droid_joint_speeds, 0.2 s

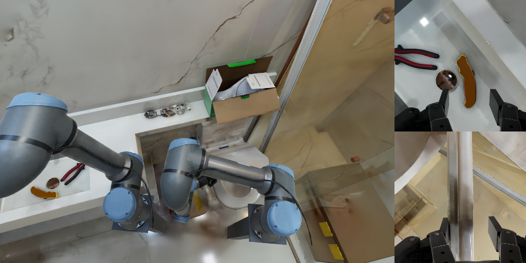R joints -5 -164 -108 -70 53 36, 313 -112 -251, 54 -81 -24, 66 22 72, 48. L joints 5 -107 -104 -69 94 204, 70 829 107, -5 -18 -98, -94 34 -1, 49. Camera -113 24 1046, 48 2 -88, 8 -100 2

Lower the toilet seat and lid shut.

[0.08, -0.09, -0.03, 0.15, 0.08, 0.16, 0.45, 0.00, 0.00, 0.00, 0.00, 0.00, 0.00, 0.43]
